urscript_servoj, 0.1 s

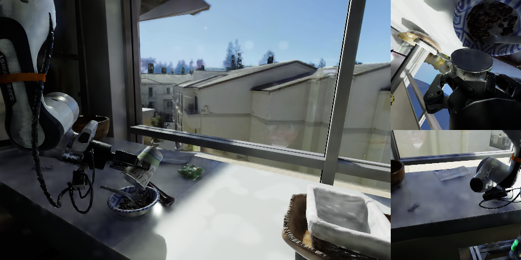R joints 2 8 17 -158 -110 115 131, 450 -35 113, 65 -66 -38, 45 74 -51, 78. Camera 5 -468 374, 84 49 -22, 51 -86 2
servoj([0.0387, 0.1312, 0.3043, -2.7578, -1.9114, 2.0040, 2.2886])
rq_move(29)

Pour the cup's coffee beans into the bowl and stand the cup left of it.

servoj([0.0397, 0.1325, 0.3017, -2.7557, -1.9136, 2.0056, 2.2868])
